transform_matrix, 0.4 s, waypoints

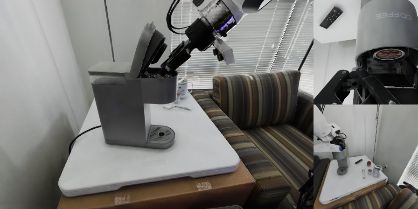R 654 148 286, 55 45 -71, -64 77 0, 60. Camera 323 472 432, 64 -57 -51, -67 -74 -1
matrix: -0.541 -0.639 0.546 0.654 -0.454 0.769 0.450 0.148 -0.708 -0.005 -0.706 0.286; gripper: 0.060

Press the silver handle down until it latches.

matrix: -0.587 -0.644 0.491 0.608 -0.491 0.765 0.418 0.118 -0.644 0.004 -0.765 0.360; gripper: 0.053
